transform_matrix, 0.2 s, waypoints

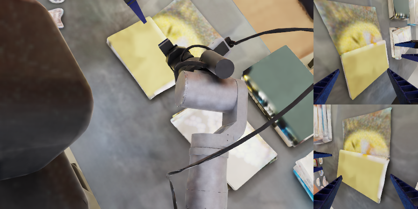R 390 130 84, 20 59 -78, 21 -80 -56, 103. L 377 305 82, 24 -66 -71, -15 -75 64, 103. Camera 142 -196 975, 16 28 -95, 87 -50 0
right matrix: 0.956 0.213 0.204 0.390 0.053 -0.803 0.594 0.130 0.290 -0.557 -0.778 0.084; gripper: 0.103
left matrix: 0.959 -0.148 0.244 0.377 0.051 -0.752 -0.657 0.305 0.280 0.642 -0.714 0.082; gripper: 0.103

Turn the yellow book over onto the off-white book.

right matrix: 0.956 0.208 0.208 0.388 0.044 -0.800 0.598 0.135 0.291 -0.563 -0.774 0.079
left matrix: 0.961 -0.143 0.238 0.376 0.051 -0.752 -0.658 0.309 0.273 0.644 -0.715 0.080
